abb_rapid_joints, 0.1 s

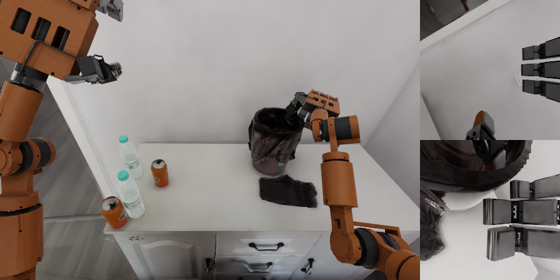R joints 141 -89 -77 -72 -42 42 36, 757 -479 213, 5 38 -93, -6 93 37, 0, tips -134 -57 128, -131 -87 105, -68 -78 90, -48 -102 76. L joints -119 -91 -84 115 -86 -21 -82, 608 163 570, 76 4 -65, 60 35 72, 90, tips -133 48 137, -182 150 125, -157 179 124, -129 202 113. Torso joints 513. Base. Head -8 38. Camera 81 -9 695, 78 -11 -62, -14 -99 1
T_ROB_R: MoveAbsJ [140.6,-89.0,-76.6,-72.1,-42.4,42.0,35.5], vmax, fine, tool0;
T_ROB_R: g_MoveTo 0.0;
T_ROB_R: Set_thumb [-133.9,-56.6,127.7];
T_ROB_R: Set_index [-130.9,-87.1,105.0];
T_ROB_R: Set_middle [-67.7,-77.6,89.8];
T_ROB_R: Set_ring [-48.4,-102.3,75.8];
T_ROB_L: MoveAbsJ [-119.2,-91.5,-83.6,115.0,-86.0,-20.8,-81.8], vmax, fine, tool0;
T_ROB_L: g_MoveTo 89.5;
T_ROB_L: Set_thumb [-133.2,48.3,137.2];
T_ROB_L: Set_index [-182.2,150.2,124.6];
T_ROB_L: Set_middle [-157.1,178.9,123.8];
T_ROB_L: Set_ring [-128.5,202.0,112.6];
Set_torso [512.9];
Set_base [0.0,0.0,0.0];
Set_head [-7.9,38.0];

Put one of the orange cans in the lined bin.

T_ROB_R: MoveAbsJ [141.2,-88.7,-76.9,-70.6,-40.8,40.7,34.8], vmax, fine, tool0;
T_ROB_R: Set_thumb [-133.4,-56.3,128.1];
T_ROB_R: Set_index [-130.8,-87.1,105.2];
T_ROB_R: Set_middle [-67.6,-77.4,89.7];
T_ROB_R: Set_ring [-48.5,-102.5,76.1];
T_ROB_L: g_MoveTo 89.2;
T_ROB_L: Set_thumb [-133.1,48.1,137.4];
T_ROB_L: Set_index [-182.9,150.7,124.3];
T_ROB_L: Set_middle [-157.3,179.2,123.7];
T_ROB_L: Set_ring [-128.6,202.1,112.6];
Set_base [-0.1,0.0,0.0];
Set_head [-7.9,37.9];
